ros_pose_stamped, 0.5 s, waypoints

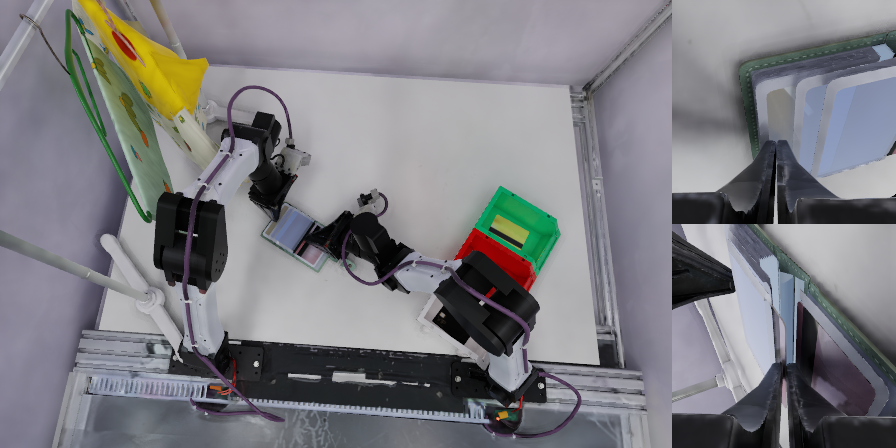R 286 123 23, 42 77 -48, -24 -42 -88, 3. L 335 211 25, -16 -27 -95, -45 -84 31, 0. Camera 44 49 966, 28 2 -96, 7 -100 0
right_pose: {position: {x: 0.2862, y: 0.1233, z: 0.0231}, orientation: {x: -0.833, y: 0.217, z: -0.126, w: 0.492}}
right_gripper: {position: 0.0028}
left_pose: {position: {x: 0.3345, y: 0.2110, z: 0.0246}, orientation: {x: 0.957, y: -0.244, z: -0.046, w: 0.150}}
left_gripper: {position: 0.0000}

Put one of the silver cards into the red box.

right_pose: {position: {x: 0.2814, y: 0.1140, z: 0.0212}, orientation: {x: -0.838, y: 0.211, z: -0.122, w: 0.487}}
right_gripper: {position: 0.0002}
left_pose: {position: {x: 0.3321, y: 0.2123, z: 0.0174}, orientation: {x: 0.957, y: -0.245, z: -0.046, w: 0.146}}
